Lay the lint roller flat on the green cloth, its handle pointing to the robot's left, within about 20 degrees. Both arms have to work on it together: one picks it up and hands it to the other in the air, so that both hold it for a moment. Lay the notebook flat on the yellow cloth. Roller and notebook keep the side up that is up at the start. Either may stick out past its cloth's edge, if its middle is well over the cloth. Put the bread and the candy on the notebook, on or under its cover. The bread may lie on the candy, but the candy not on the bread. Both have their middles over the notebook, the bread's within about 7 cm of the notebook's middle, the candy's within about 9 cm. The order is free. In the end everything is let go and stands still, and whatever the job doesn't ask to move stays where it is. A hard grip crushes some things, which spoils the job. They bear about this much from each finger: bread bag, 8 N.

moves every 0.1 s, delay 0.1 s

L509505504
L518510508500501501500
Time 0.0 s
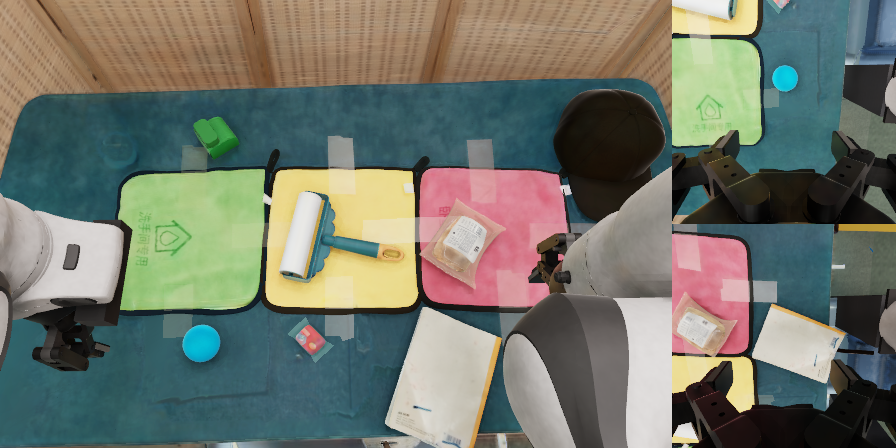C567 R559639279503600499501499400085e557554161 L432638282500600501502501400085e433553164

L537521516500503502500
L554531523499504503500
L568541528499504504500
L575546531498504504500
L577548534497504504500
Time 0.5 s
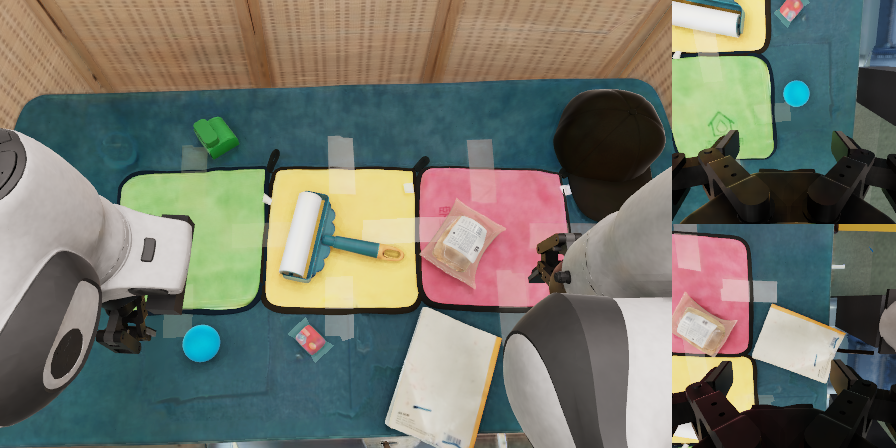C567 R559639279503600499501499400085e557554161 L445645288495600503496503400085e434551172

L578547536497504503500
L578546539497503503500
L577547540498504504500
L576547541498504505500
L576548541498504506500
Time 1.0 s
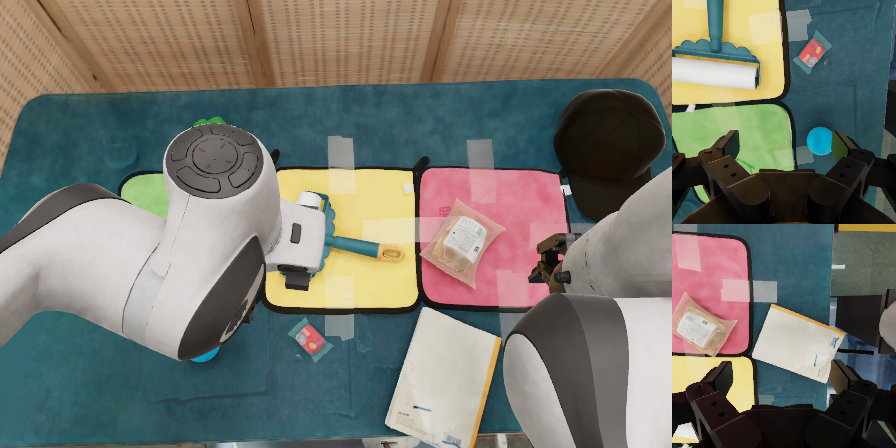C567 R559639279503600499501499400085e557554161 L475661301490599503489502401085e440547200

L577548541498504505500
L578549542499504505500
L577549542499504505500
L575549541499504505500
L566544537499503504500
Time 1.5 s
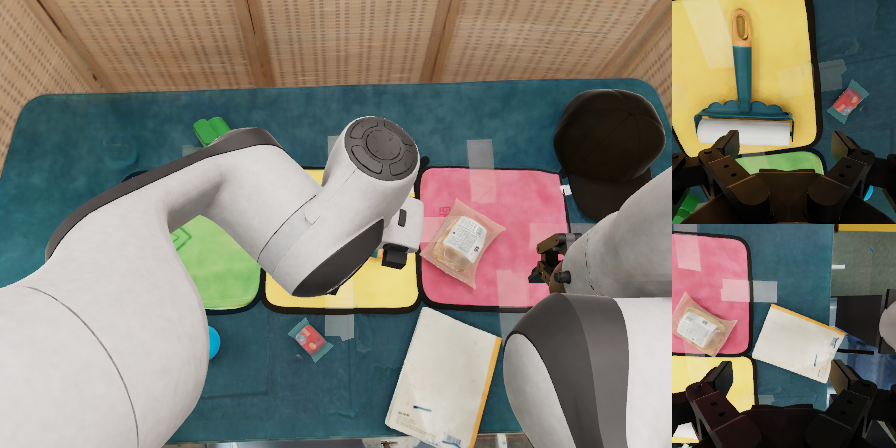C567 R559639279503600499501499400085e557554161 L499674313484599505482502402085e447553226

L557540533499502505500
L543531527499501505500
L532523523500500505500
L518515517500500504500
L508509513500499503500
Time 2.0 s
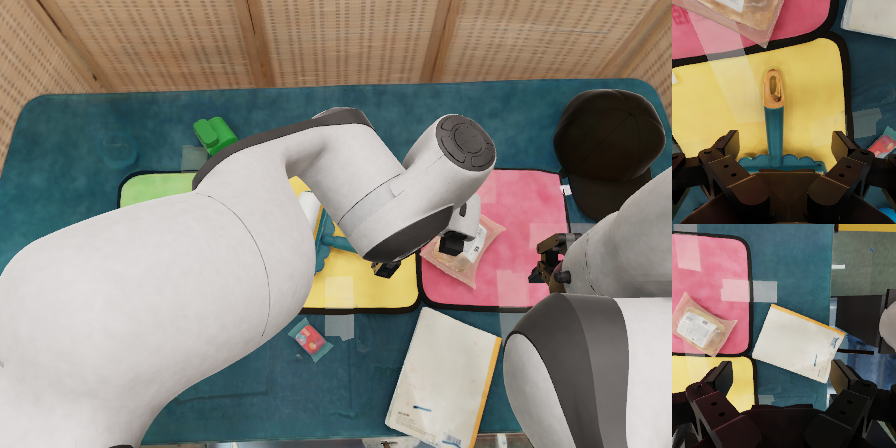C567 R559639279503600499501499400085e557554161 L519686322482598504478500402085e456565245

L501505509500499503500
L497503506501499503500
L497503504501499503500
L497503503500500503500
L499503502
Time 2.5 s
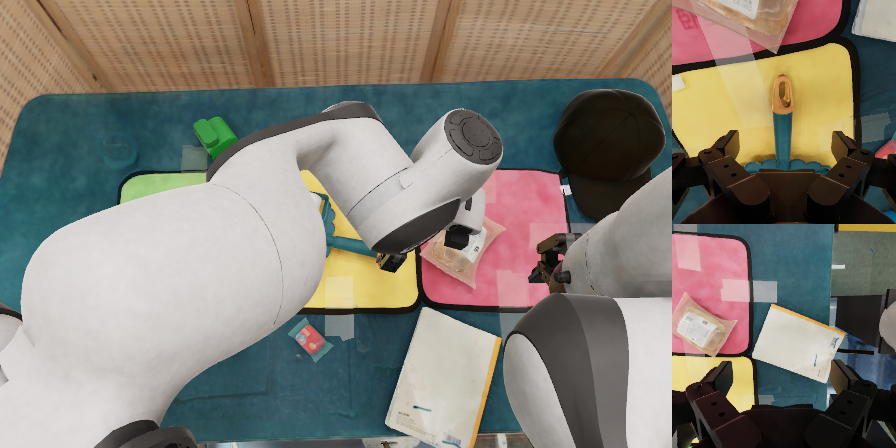C567 R559639279503600499501499400085e557554161 L519687323481598504478500402085e457567247

L500503502
L501503501
hold
hold
hold
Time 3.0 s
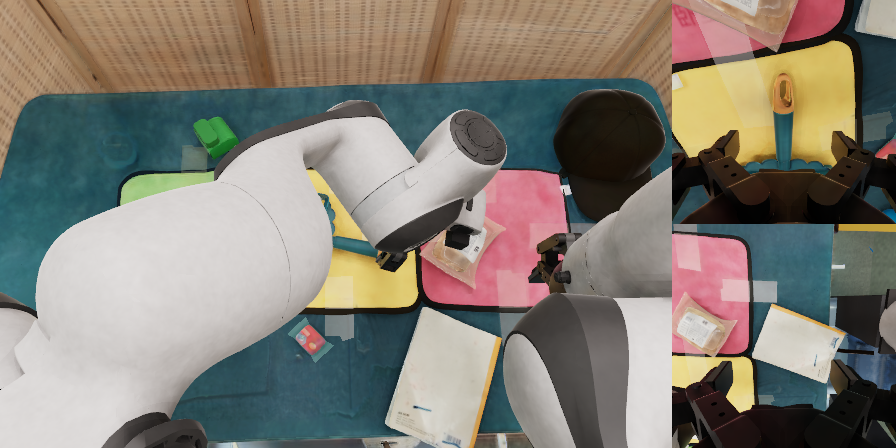C567 R559639279503600499501499400085e557554161 L519688324480598504478499402085e458568248

hold
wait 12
L497508500500500500470
L495516501500499500470
L492530503500499500473
L490542504501499500483
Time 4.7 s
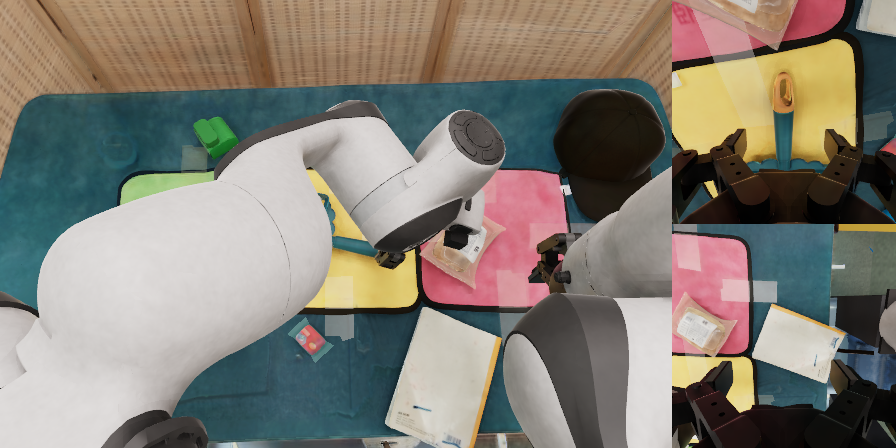C567 R559639279503600499501499400085e557554161 L518689324479598504479499402067e458568248

L492548504501499499492
L494549503
L498541502
L500533502
L502521502
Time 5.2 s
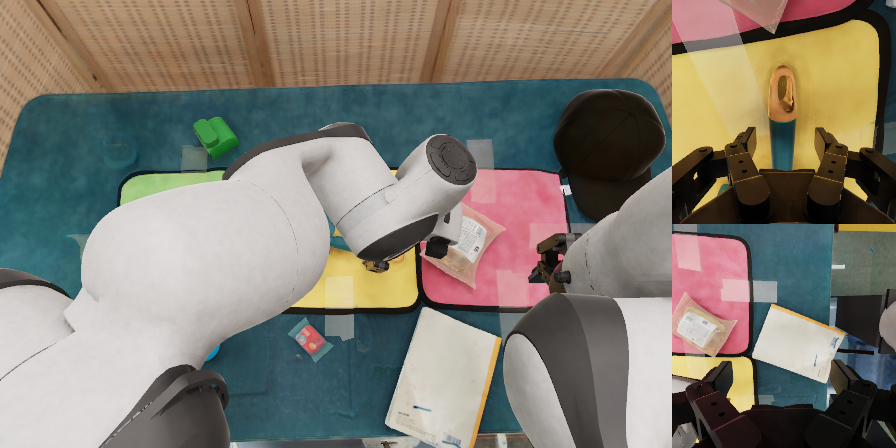C567 R559639279503600499501499400085e557554161 L514704325478598503480498402055e459573253

L503512502
L504506503
L504504503
L504504503
L504504503
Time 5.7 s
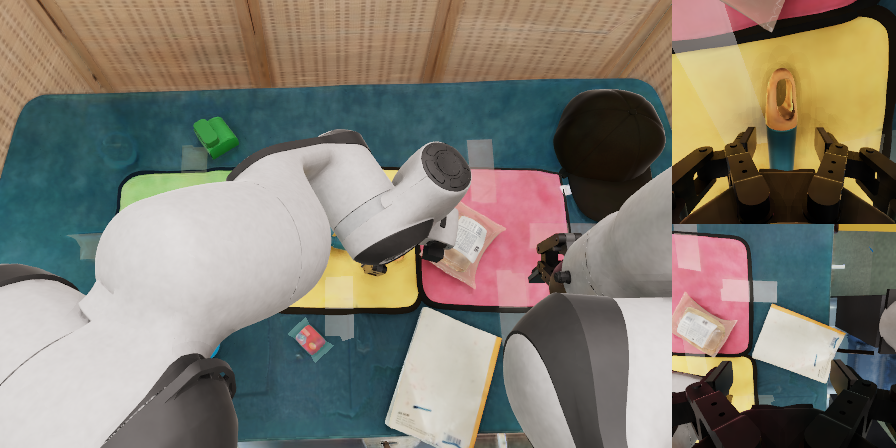C567 R559639279503600499501499400085e557554161 L514706325479598503480499402055e460575254

L503504502
L502504501
L501504500
L500502500
L500501500
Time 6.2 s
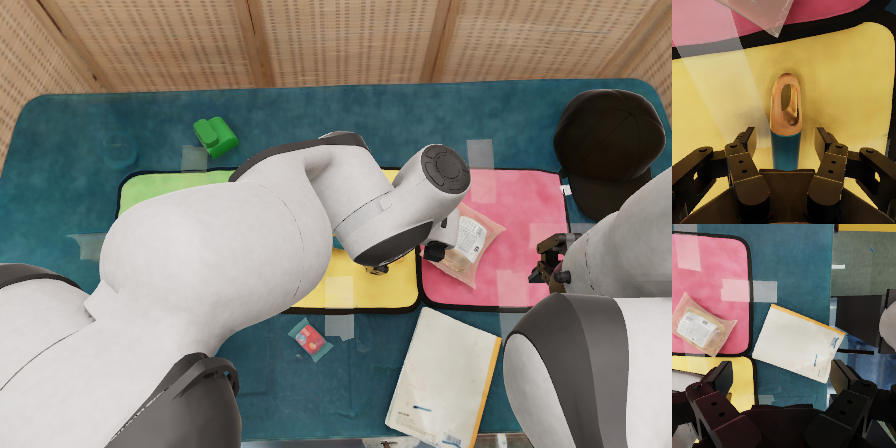C567 R559639279503600499501499400085e557554161 L515707325480598504480500402055e460575255

hold
hold
hold
R500500500500500500470 L500499500500500500460
R500500500500500500470 L500499500500500500460
R500500500500500500473 L500499500500500500460
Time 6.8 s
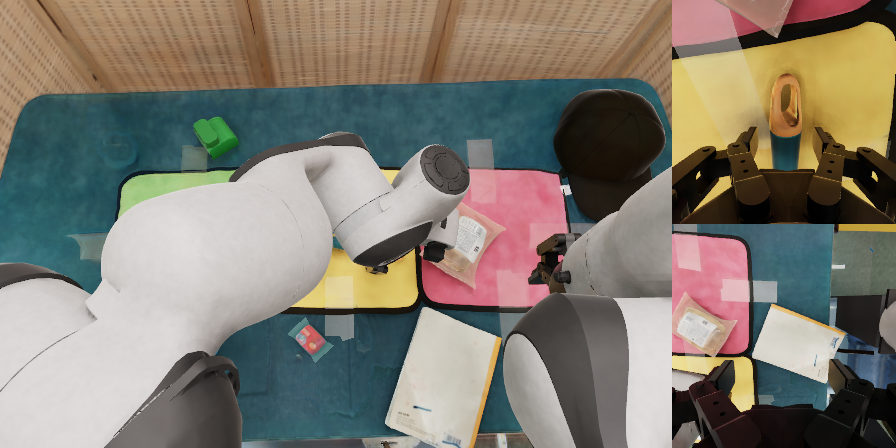C567 R559639279503600499501499400072e557554161 L515707325480598504480500402042e460575255

R500500500500500500483 L500499500500500500460
R500500500500500500492 L500499500500500500468
L500499500500501500473
L500488500500501500473
L500478500500500500473
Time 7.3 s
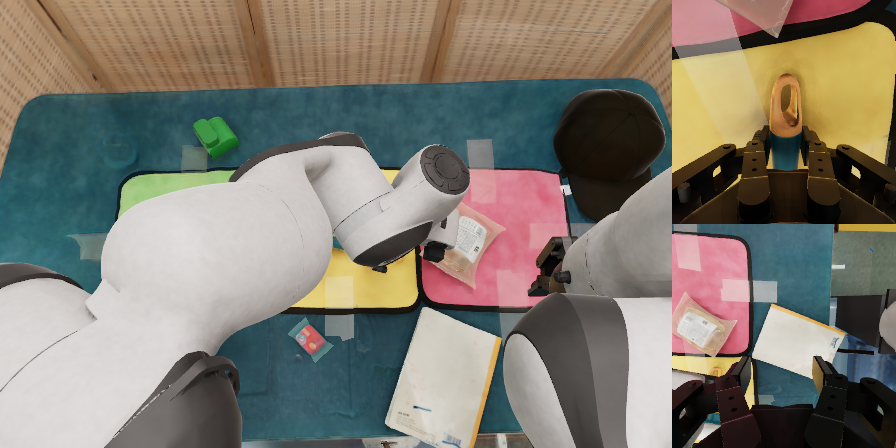C567 R559639279503600499501499400054e557554161 L515707325480598504480500402027e460575254

L497460500500497500490
L494444500499494500490
L483439498498481500490
L474440497498469500490
L465454497497459500490
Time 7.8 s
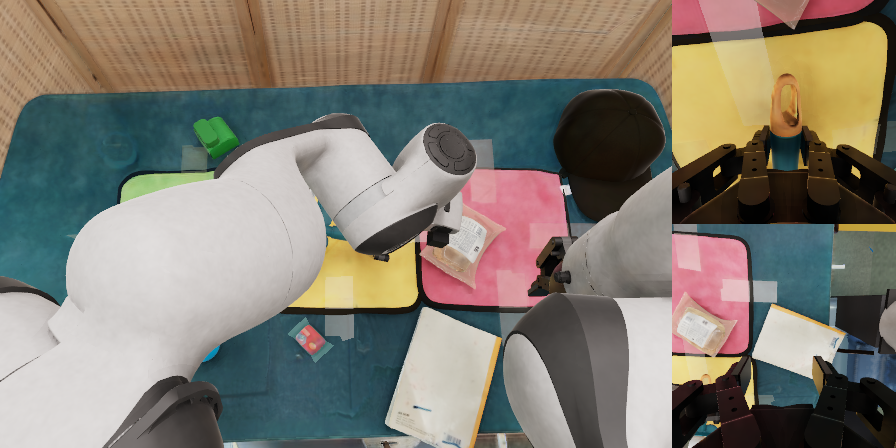C567 R559639279503600499501499400054e557554161 L512693328479598504493502400027e458570250

L461469497497454499490
L459482497497452499490
L460489497497451499490
R490503505500503502500 L461491495497450499490
R480506509500506504500 L463490494497450498490
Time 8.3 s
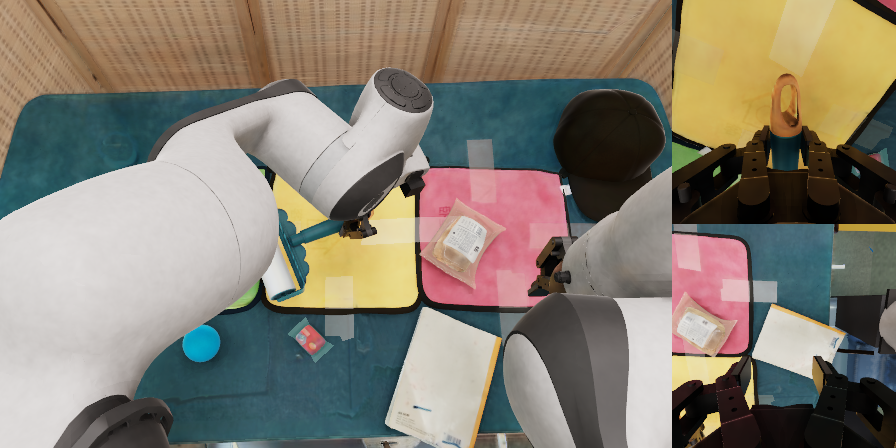C567 R559639279503600499501499400054e558554162 L497686331481598492550503414027e453566247

R459512519501512509500 L464488494497450498490
R442517527501516512500 L464487493497450498490
R427523534501520515500 L464486493497450498490
R421526537501522516500 L464486492497450498490
R418528540502523517500 L465486492497451497490
